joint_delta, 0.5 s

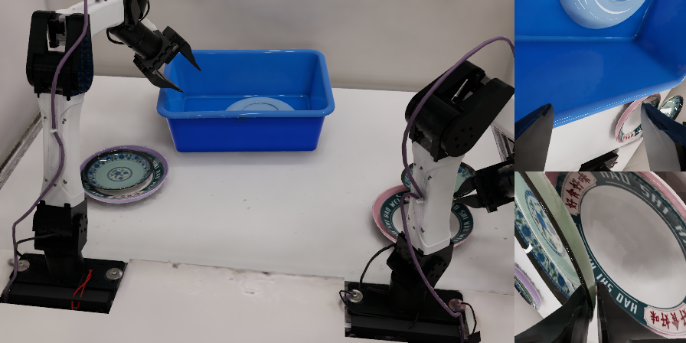R joints -56 87 49 -49 -45 3, 217 -413 88, 60 35 -72, -61 -38 -69, 5. L joints -5 112 100 -48 28 -48, 450 170 182, 42 -50 -76, 43 -63 65, 61. Camera -804 -146 891, 79 10 -60, 12 -99 0

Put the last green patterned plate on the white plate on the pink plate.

R403503477377489304495 L500500500500500500499
